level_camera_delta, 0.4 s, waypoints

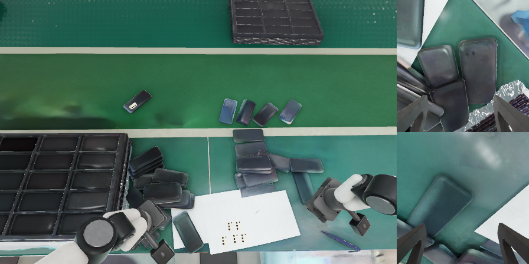R 376 685 112, -4 99 15, -73 8 -68, 70. L -133 663 36, 0 100 1, -73 1 -68, 63. Camera 754, 2 89 45, 100 -2 0

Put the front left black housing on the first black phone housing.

R580511393485468494499 L485530479500482500501
